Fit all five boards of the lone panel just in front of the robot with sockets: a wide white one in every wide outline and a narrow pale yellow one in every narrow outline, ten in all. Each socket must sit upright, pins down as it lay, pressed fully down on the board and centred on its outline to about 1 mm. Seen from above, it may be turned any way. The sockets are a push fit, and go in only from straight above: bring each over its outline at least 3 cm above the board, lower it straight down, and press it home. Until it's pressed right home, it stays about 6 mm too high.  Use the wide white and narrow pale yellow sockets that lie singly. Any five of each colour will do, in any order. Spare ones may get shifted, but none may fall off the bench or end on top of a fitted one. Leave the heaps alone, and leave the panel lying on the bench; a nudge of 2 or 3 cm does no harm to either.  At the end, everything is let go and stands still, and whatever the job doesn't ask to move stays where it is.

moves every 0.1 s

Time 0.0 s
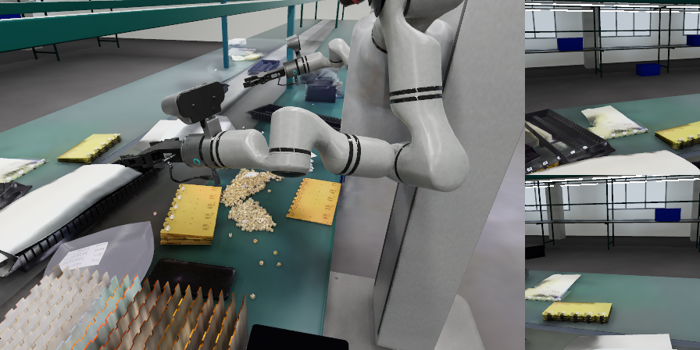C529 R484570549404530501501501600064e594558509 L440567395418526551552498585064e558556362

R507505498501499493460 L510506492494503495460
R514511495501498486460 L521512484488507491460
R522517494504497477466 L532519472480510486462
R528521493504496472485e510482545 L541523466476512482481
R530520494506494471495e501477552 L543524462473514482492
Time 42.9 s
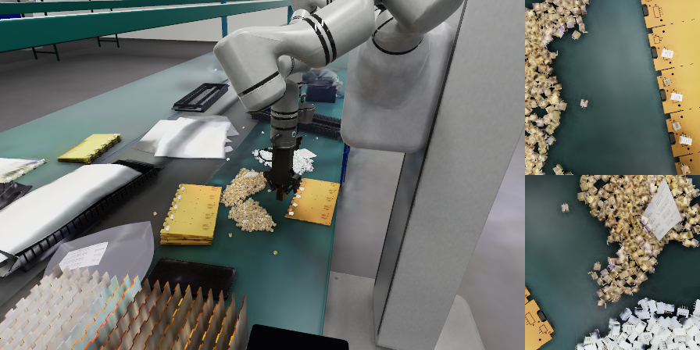C529 R519610490500600499438501578016e533510537 L512610423500600500590500456004e496527373

R489501567501510500500e540493542 L524500543500488500496
R491501566501511500500 L524500542500488500496
R490501564500510500500 L525500542500488500496
R490501565500510500500 L524500540500489499496
R490500565500511501500 L524499539500489499496
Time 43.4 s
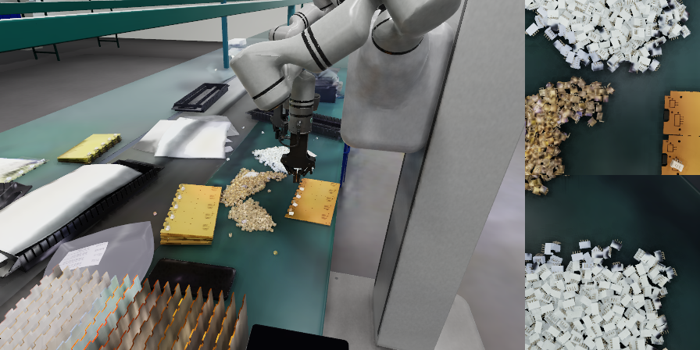C529 R514611523500600499450501586016e550505552 L523610445500600500598500480004e500534397

R490500564501511501500 L517499527500492500496
R490500563501510500500 L511499516500496500496
R491500559500509500500e511508504 L503500505e497491509
R491501557499510500500e507512501 Le493488504
R497503539499507499500 L498500498
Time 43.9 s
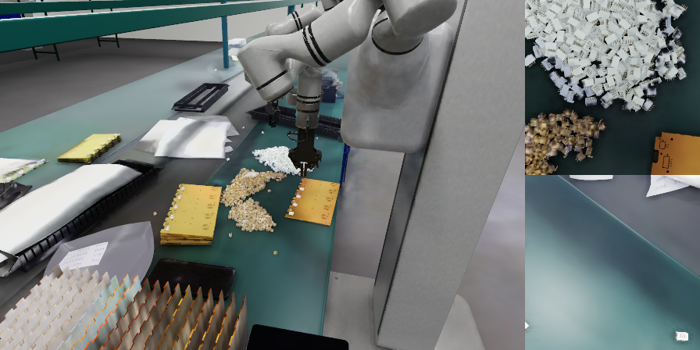C529 R509611555500600501463499593016e556506555 L527610451501600500599500486004e502532405

R498501521500505500500 L498500498
R498500506 L498500498
R499500501 L498500498e496494500
Le496494501
hold
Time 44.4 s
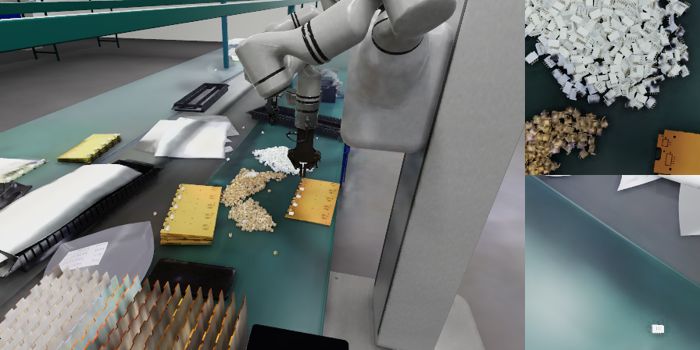C529 R509612558500600501466499594016e556507554 L527610451500600500599500486004e501531405

hold
hold
R493504497 L500504500
R488508496499501500500 L499508500
R483513493499502500500 L499511500
R481517491500503500500 L501512500e498497500
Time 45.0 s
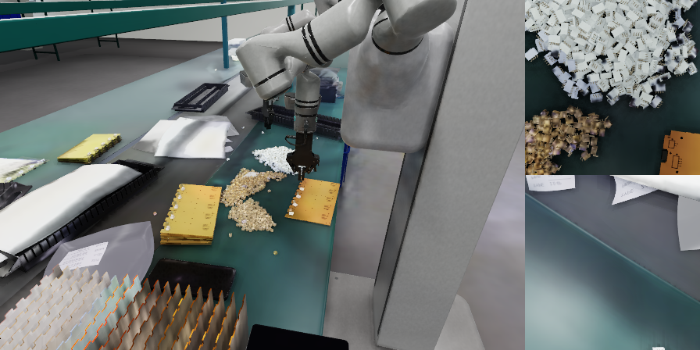C529 R504616557500600500469500595016e552511552 L526613451500600500599500486004e501532405

R485515491 L501510500e497494501
R490511494500501500500 L499508501
R495507499 L499508501
R498505499 L501509501
R499502500500499500484 L501509500
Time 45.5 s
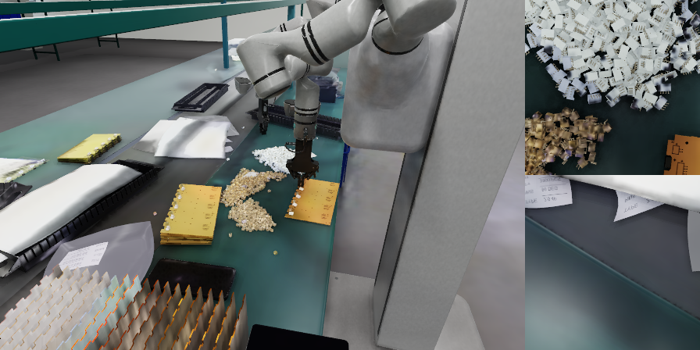C529 R500620555500600500470500596012e547515548 L526618451500600500599500486004e501531405

R500501501500499500484 L501507500e497494502
R500500501500500500492 L501504500e496493503
R500500500500500500492
R500500500500500500492 L499499500500500500514
L499497500500500500509
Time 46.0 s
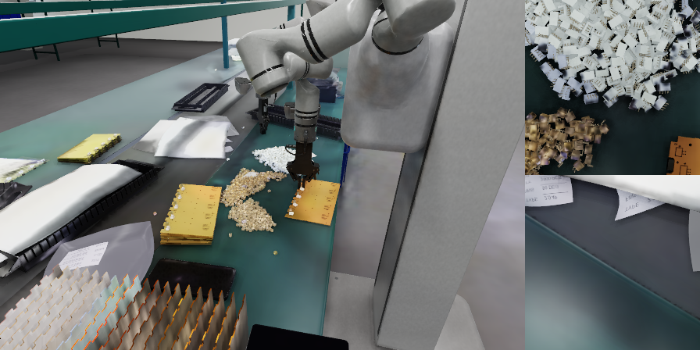C529 R500620555500600500470500595008e547515548 L527619451501600500599499486009e500530406

L499498501501500500506
hold
hold
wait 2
R500494500 L501495499
R500488500 L501490499
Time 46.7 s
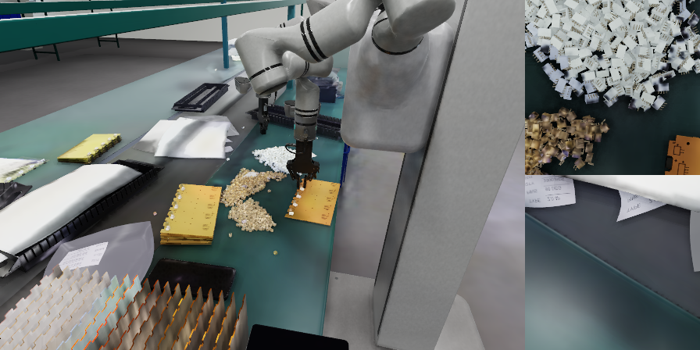C529 R500619554500600499470501595008e548514548 L527617451501600500599499486013e499529404

R503481491501499500492 L495485490500503501500
R505476479501497500492 L491481479500507501500
R512480463500492500492 L483485460499512501500
R516485451501490500492 L477491446499515500500
R519492443501489500492 L474497438499515500500
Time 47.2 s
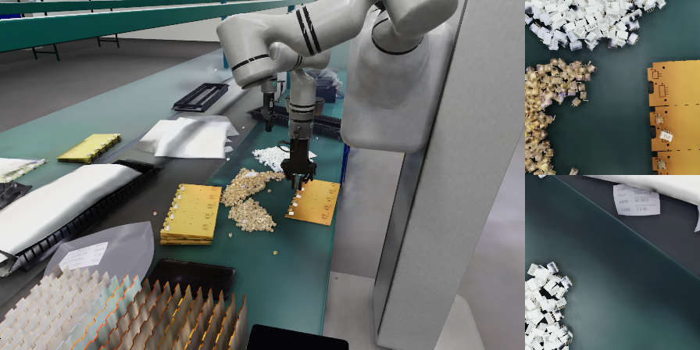C529 R506611535500600500461500592008e550507552 L520610433501600500593500464013e493522388

R517495442501488500492 L474499437500515501500
R517498441500488500492e489509492 L475500436500515501500
R517499439500488500492e485515487 L475501436499515500500
R518500437500489500492 L474502436499515500500
R517500436500488500492 L475501436500514501500e528471436
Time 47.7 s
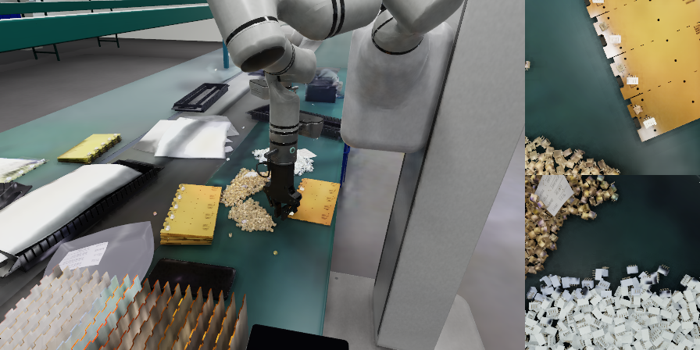C529 R516610504500600500446500584008e542511545 L508611401500600501576500435013e496508356

R517500436500487500492 L477501438499513501500e533473444
R517499436499487501492 L479502439499512500500
R518499435499487501492e473524455 L484501457500508500500
R519500435500488500492e474525447 L490500471499503501500
R519500435500489500492 L496500490e509499492
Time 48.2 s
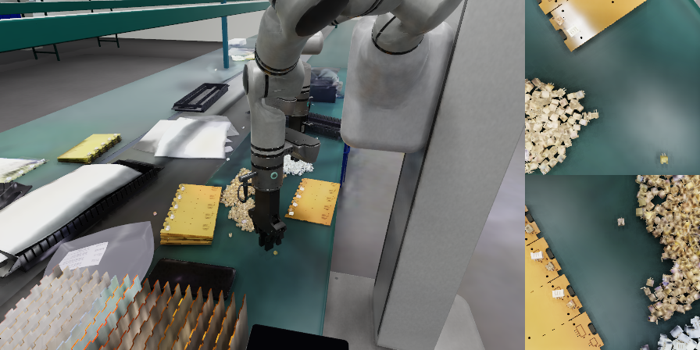C529 R525610472500600500431500572008e529521525 L501611380500600500563500422013e507497339

R517500439500489500492 L498500496e506504495
R513500458500491500492
R509499473499494500492
R502500489
R500500496
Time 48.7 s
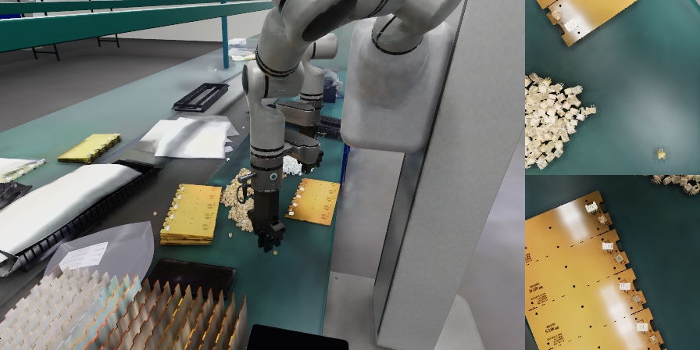C529 R530610456500600499423501564008e524524508 L501611379500600500563500422013e508498338

hold
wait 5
R500504500 L504504503500501500500
R501508500 L508508506500503500500
R502511500 L514514510500504499500
R502512500 L516518512500504499500
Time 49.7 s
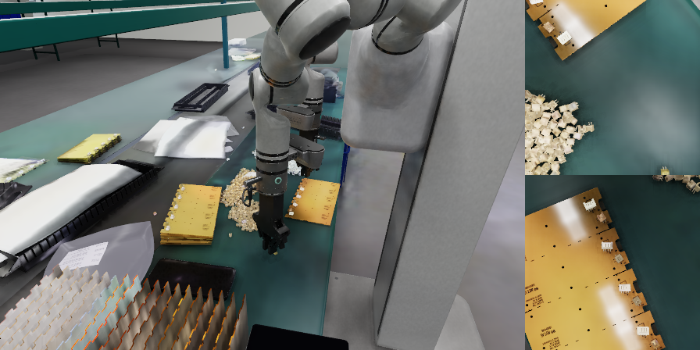C529 R530613456500600500423500564008e525526508 L504616382500600500560500420013e508503339

R501511500 L513515510501504499500
R501509500 L508511506e506520499
R501509500 L503507502e507516497
R501510500e499500498 L503506501
R501508500e499499497 L500503500500500500487
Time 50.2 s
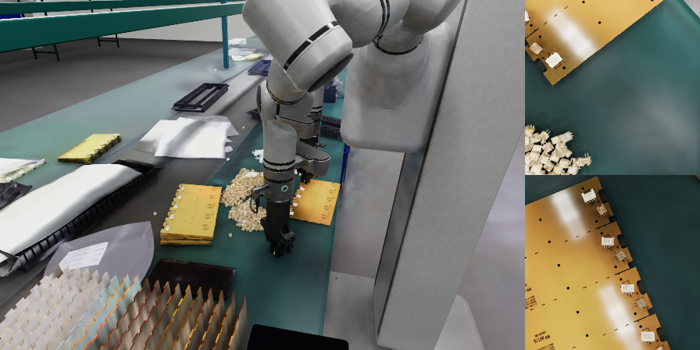C529 R530618456500600500423500564008e525527508 L507620384501600500558500419009e509510339

R500506500 L500501500500500501487
R500504500 L500500500500500501495
hold
R501499500500500500514
R501498500500500500509
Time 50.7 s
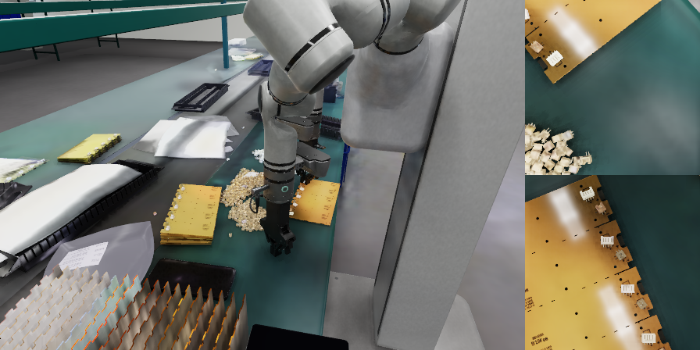C529 R530619456499600500423500564013e525527508 L506620384500600500558500419004e509511339

R500498500500500500506
R502499498
R502499499
hold
hold
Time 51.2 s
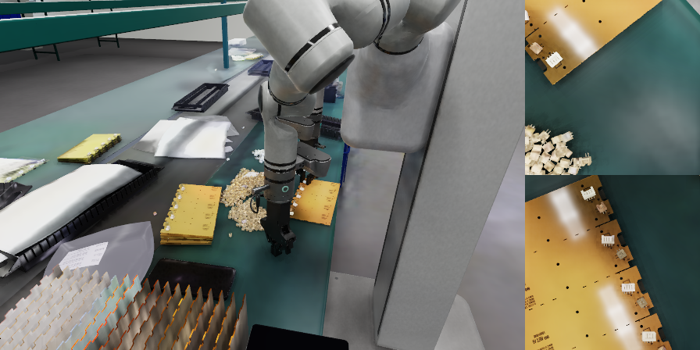C529 R530618456500600500423500564016e525527508 L506620384500600500558500419004e509510339

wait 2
R500495500 L500494500
R500491500 L500488500
R497485512 L501481510500497500496
R494481524 L504477519500493500496
R488484544 L509482538500489500496
